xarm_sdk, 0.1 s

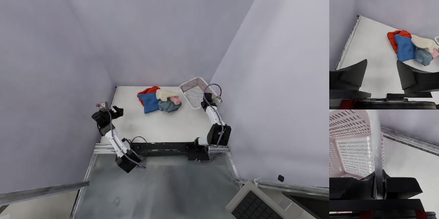R 357 -405 164, 53 -54 -65, -85 -40 -35, 11. L 258 380 229, 96 -4 -27, 5 -94 33, 88. Camera -178 16 957, 52 -3 -85, -2 -100 3
right.set_servo_cartesian([356.9, -405.2, 163.7, -151.9, -42.4, -84.3])
right.set_gripper_position(110)
left.set_servo_cartesian([258.0, 380.5, 229.2, 129.5, -65.0, 51.0])
left.set_gripper_position(850)

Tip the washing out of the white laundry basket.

right.set_servo_cartesian([383.6, -417.2, 130.2, -152.7, -33.2, -89.3])
right.set_gripper_position(0)
left.set_servo_cartesian([258.0, 380.5, 229.3, 129.5, -65.0, 51.0])
